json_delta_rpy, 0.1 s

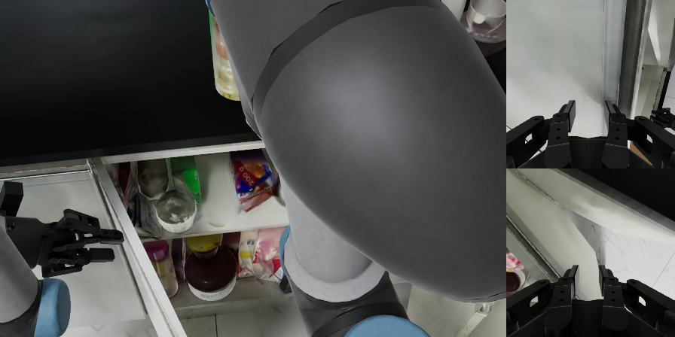R 134 -523 -49, 2 -5 -100, -96 -28 -1, 25. L 348 65 -79, 0 -85 -53, 10 -52 84, 35. Camera -114 -32 696, 56 -17 -81, -29 -96 0

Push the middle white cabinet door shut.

{"right": {"position": {"x": 4.7, "y": 1.2, "z": -0.2}, "rotation": {"roll": 0.0, "pitch": 0.0, "yaw": 0.7}, "grip": 0.29}, "left": {"position": {"x": 0.0, "y": -3.4, "z": 0.1}, "rotation": {"roll": -0.2, "pitch": 0.5, "yaw": 0.8}}}
